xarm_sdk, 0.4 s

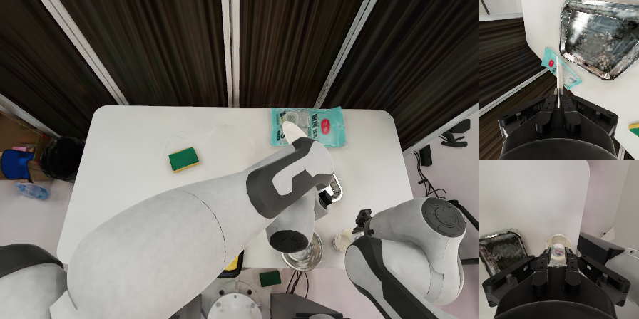R 274 -348 132, 0 0 -100, -99 -10 0, 29. L 483 -179 206, 76 -25 -60, -30 68 -67, 4. Camera 189 -5 896, 39 0 -92, 1 -100 1
right.set_servo_cartesian([274.1, -348.2, 132.3, -180.0, -0.2, -84.2])
right.set_gripper_position(294)
left.set_servo_cartesian([483.3, -179.2, 206.0, -132.0, 25.9, -129.9])
left.set_gripper_position(40)

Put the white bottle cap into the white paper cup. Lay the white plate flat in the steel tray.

right.set_servo_cartesian([273.4, -348.5, 129.6, -180.3, -0.3, -84.2])
right.set_gripper_position(2)
left.set_servo_cartesian([482.4, -178.1, 207.0, -131.9, 25.6, -129.8])
left.set_gripper_position(2)
